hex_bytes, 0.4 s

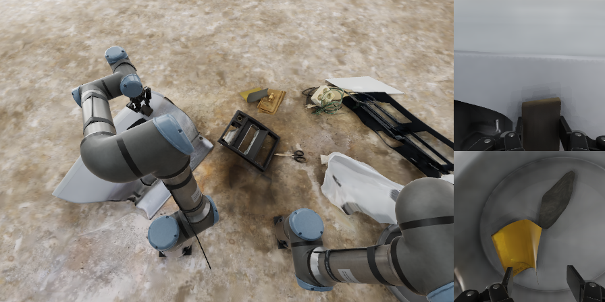R 788 940 30, -28 96 1, -4 0 -100, 65. L -406 831 680, 0 100 1, 52 -1 85, 43. Camera 1047, 0 88 47, 100 0 0

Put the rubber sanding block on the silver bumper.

8008008008008008004438058018017FF8017FC59E
